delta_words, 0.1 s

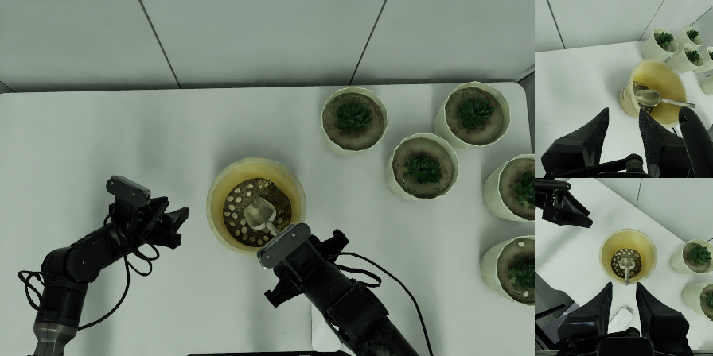R 33 848 20, -34 86 39, 75 -1 66, 32. L -168 934 93, 51 74 43, 84 -34 -42, 41. Camera 1146, 0 99 16, 100 0 0

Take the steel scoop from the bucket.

R left 5 down 17 away 2 tipnear 2 ccw 1 tipright 2 close 1 L right 13 down 13 away 15 tipright 1 close 1
